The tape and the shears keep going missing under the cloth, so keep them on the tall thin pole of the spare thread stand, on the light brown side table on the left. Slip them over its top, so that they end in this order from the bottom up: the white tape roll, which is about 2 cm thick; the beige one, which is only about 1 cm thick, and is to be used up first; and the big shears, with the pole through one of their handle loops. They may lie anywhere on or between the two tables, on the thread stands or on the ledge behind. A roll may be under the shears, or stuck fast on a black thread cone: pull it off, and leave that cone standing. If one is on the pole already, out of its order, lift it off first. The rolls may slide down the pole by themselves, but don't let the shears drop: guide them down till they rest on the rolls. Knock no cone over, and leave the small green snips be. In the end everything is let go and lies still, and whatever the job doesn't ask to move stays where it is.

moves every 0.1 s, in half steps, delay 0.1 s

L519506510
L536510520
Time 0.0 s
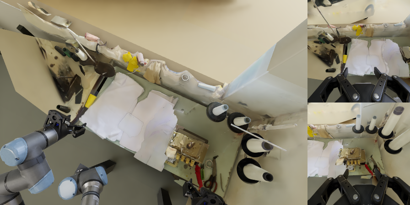C577 R554700200523588541589498454087 L409700275521587544589502455088

L574520539504500498500
L607530556505500496500
L641540572507500495500
L666546586509500494500
L682552592509500494500
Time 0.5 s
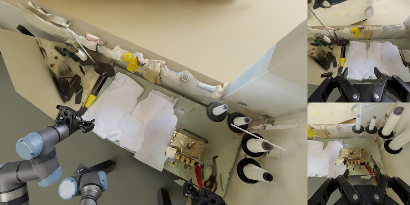C577 R554700200523588541589498454087 L423704282522586546589502455088

L692554597509500494500
L697556597509500494495
L699554598509500494495
L699552598510500494494
L700554600510500494490
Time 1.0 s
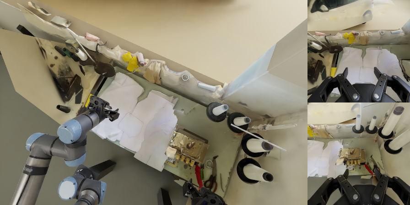C577 R554700200523588541589498454087 L455713299525583550589501455084

L700554600510500494495
L700554600510500494500
L700554600509500494500
L700554600509500494500
L698554601509500494500
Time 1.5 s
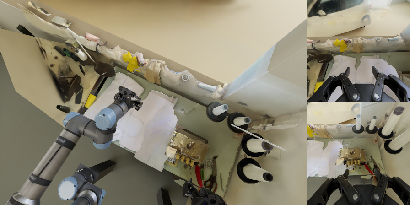C577 R554700200523588541589498454087 L481720313527580554589501455080

L698554601509500494500
L698556601510500494500
L698556601510500494500
L698556599510500494500
L698556599509500494500
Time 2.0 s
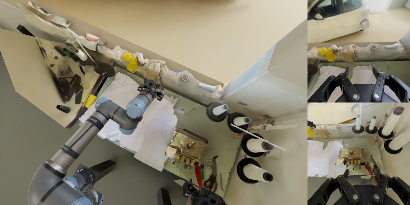C577 R554700200523588541589498454087 L514729330529576558589500455080

L698556599509500494495
L698556601509500494495
L696558600509500494494
L696562600509500494490
L662582590507500497500
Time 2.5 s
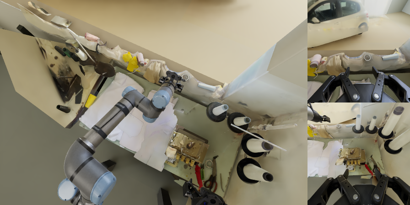C577 R554700200523588541589498454087 L541736344531573561589500455075

L629602579506500498500
L587600560
L557592544
L533564528
L518540517
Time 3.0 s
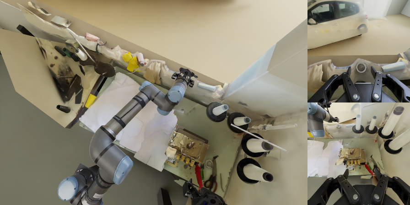C577 R554700200523588541589498454087 L556750354532571562589500454070

L510522509
L504510505
L503504501
hold
hold
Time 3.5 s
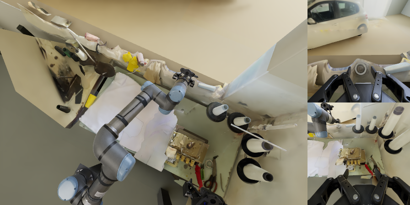C577 R554700200523588541589498454087 L558753355532571563589500454070

hold
hold
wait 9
L504516505
L508528510
L513548516
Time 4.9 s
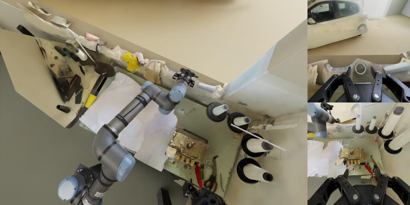C577 R554700200523588541589498454087 L558754355532571563589500455070

L515564522
L515566522
L513564521
L512556519
L509550518
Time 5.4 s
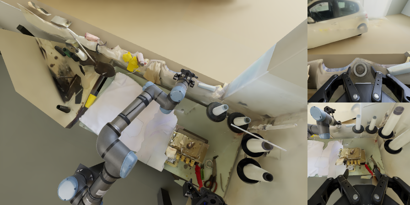C577 R554700200523588541589498454087 L560762358532571563589500455070

L506538515
L504526509
L500516506500500500460
L500510504500500500460
L500506504500500500460
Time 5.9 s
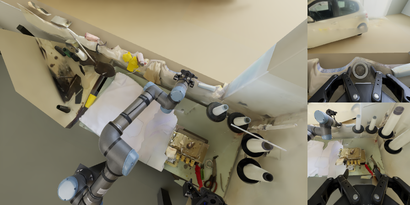C577 R554700200523588541589498454087 L561765359532571563589500455070

L499506503
L501504502500500500460
L501502502500500500460
L501490502500500500460
L500476500500500500460
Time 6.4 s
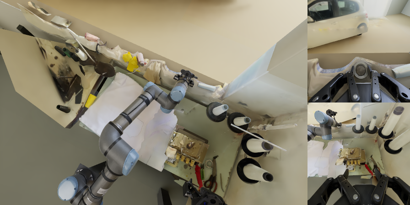C577 R554700200523588541589498454087 L561766359532571563589500455049

L494456491
L491436482
L488430477
L488436475
L492454480
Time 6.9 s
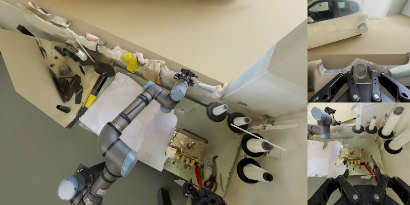C577 R554700200523588541589498454087 L559759357532571563589500454049

L496468484
L497480488
L499486492
L500490494
L500492496
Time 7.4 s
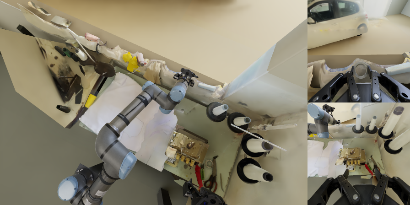C577 R554700200523588541589498454087 L559756356532571563589500454049

L501496497
hold
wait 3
R506508498501510502500 L479492502500498500490
R512516497502518506500 L459482506
R524534495506538509500 L417460508500494500490
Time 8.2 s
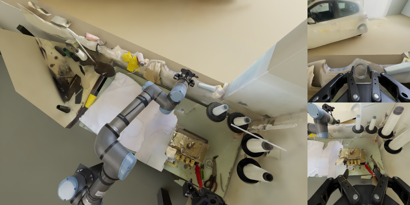C577 R555701200524588541587499451087 L557755356532571563589500455049

R536550492508556514500 L380438514500492500490
R546566490511572517495 L346420515498490501490
R553576487513584521495 L321408516498490501490
R557582486513590523493 L306402516498490501490
R560586484513594523490 L296398518498490501490
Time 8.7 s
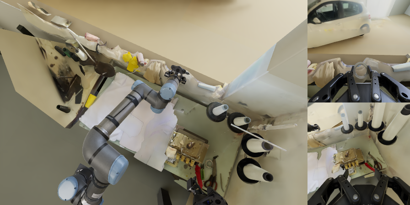C577 R561710199530588536563510423083 L535743358528572564591500459049

R560588484514596524494 L291398518498488501490
R560588484514598524500 L289400517498488501490
R560588484514598524495 L286402515496488502490
R560588484514598524500 L285404514496488502490
R562588483513598523500 L285406514496488502490
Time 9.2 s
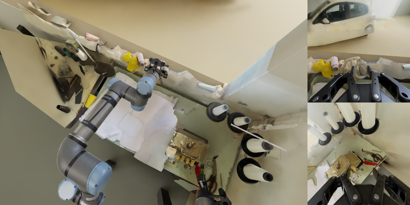C577 R569722196534590527521521404078 L506729360524573564593500464049

R562590482513598523500 L284408514496488502490
R560590482513598523495 L284410514496488500490
R560590482513598523495 L283412512496486500490
R560590482514598524493 L283412512496486502490
R560590482514598524490 L283412512496486502490
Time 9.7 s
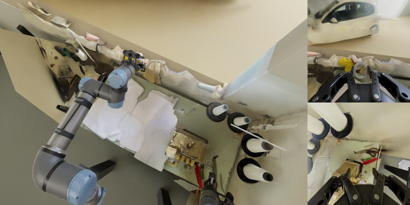C577 R578736194533593516469527409074 L474715363520574564596500471049

R560588482514598524494 L283414512496488502490
R560588484514598524500 L281414513496488502490
R559588485514598524495 L281414513496488502490
R559590485514598524500 L281414513496488502490
R559590485514598524500 L281414513498488501490
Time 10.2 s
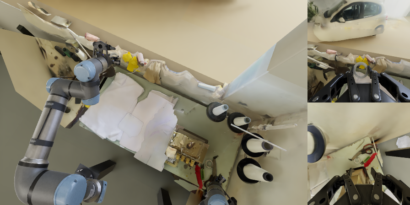C577 R588750191526596506422525443067 L437701365514576564598500478049

R558590483514598524495 L281410513498488501490
R558590483514598524495 L281412513498486501490
R558588483512598525500 L281412513498486501490
R559588485512598525493 L294416514498488501490
R559588485512598525495 L307422513498488501490
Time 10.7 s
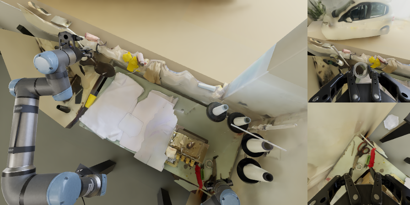C577 R595762189516599503402517486062 L408689367510576564599500484049

R558588487513598523494 L342436510498492501490
R556588488513598523495 L376450507498494501490
R547604489512580519500 L418468505
R537622491509562516500 L450482505
R526616494506540510500 L472492505
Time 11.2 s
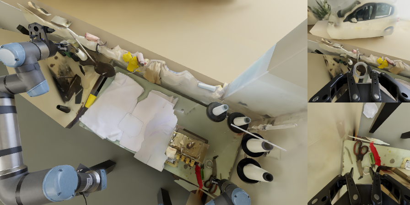C577 R604778187506600504407504536056 L388681368508577563599500488049

R516606498502524506500 L486498503
R508574499502512504500 L493500503
R504548498 L494502502
R502526499 L496502502
R502514499
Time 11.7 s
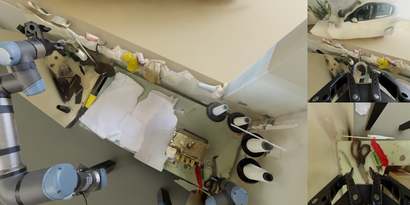C577 R605789187504600505410502543056 L386680369507577563599500488049

R502506499
hold
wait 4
L505498522
L506496543
L512494588
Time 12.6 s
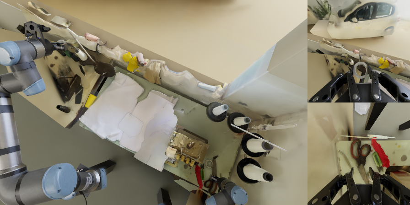C577 R605790187504600505410501543056 L386680370507577563599500488049

L518492624
L519498637
L520504639
L515526606
L512544573
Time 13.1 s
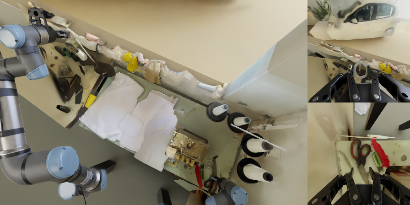C577 R605790187504600505410501543056 L389680388507577563599500488049

L507564545
L504574526
L500578515
L500578511
L499558507
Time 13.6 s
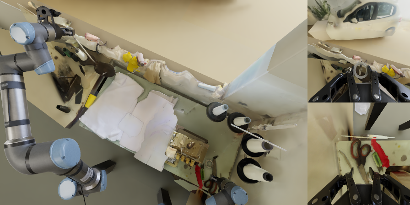C577 R605790187504600505410501543056 L389690394507577563599500488049

L500538504
L501520502
L500510500
L500504500
hold
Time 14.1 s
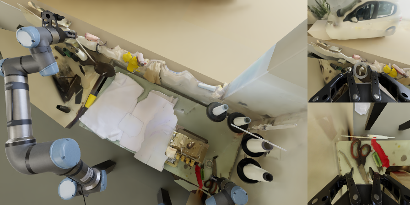C577 R605790187504600505410501543056 L389695395508577563599500488049

hold
hold
hold
R501522502 L502498499500500500521
R501542502501498497500 L501498497500500500521
R502560504 L499498498500500500521
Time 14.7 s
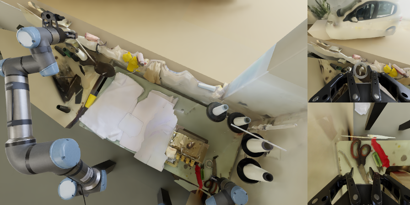C577 R606791187504600505410502543056 L389695395507577563599500488049

R499570503 L499498498500500500521
R499568503 L498498479500500500521
R499564503 L495500461500500500506
R498548501 L490502427
R500532500 L485502400
